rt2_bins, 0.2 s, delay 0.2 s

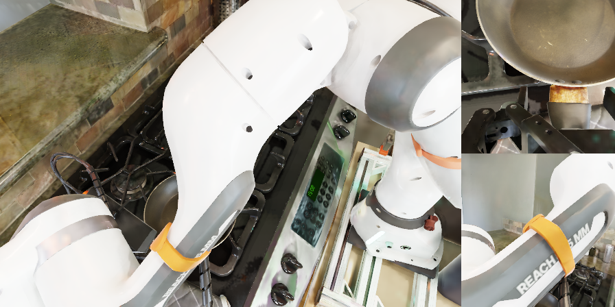R 424 353 81, -9 -57 -82, -99 14 1, 81. Camera 189 482 685, 28 -55 -79, -89 -45 0

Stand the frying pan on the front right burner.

0 128 128 128 128 128 128 20
